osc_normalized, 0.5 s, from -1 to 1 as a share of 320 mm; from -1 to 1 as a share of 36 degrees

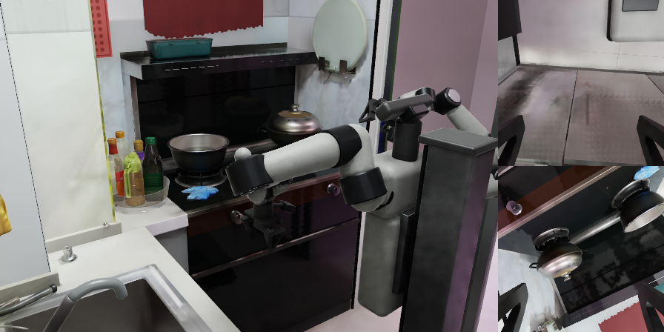R 323 -258 345, 79 3 -61, 30 86 42, 89. L 355 173 52, 3 -1 -100, -100 3 -3, 89. Base. Camera -563 939 725, 74 -58 -34, -61 -79 0

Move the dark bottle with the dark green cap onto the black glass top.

[0.000, 0.001, 0.087, 0.001, -0.005, 0.002, -0.98, -0.003, 0.001, 0.080, 0.001, 0.005, 0.000, -0.98, 0.000, 0.000, 0.000]
